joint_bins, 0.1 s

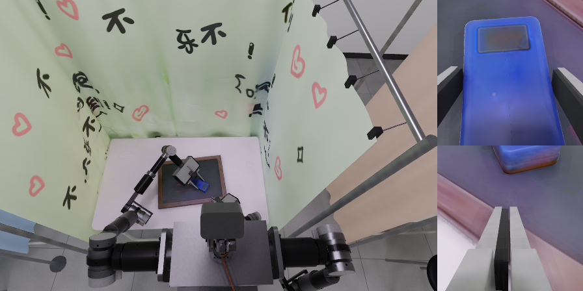R joints 83 -95 -116 -101 14 45 -26, 352 25 31, 60 55 -58, 68 -74 0, 0. L joints -117 -88 125 -77 -63 96 84, 447 102 38, -40 -59 -71, -82 57 -1, 52. Camera -104 23 1408, 51 -3 -86, -3 -100 2

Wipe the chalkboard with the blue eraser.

128 128 128 128 128 128 128 0 129 129 127 127 128 128 128 108
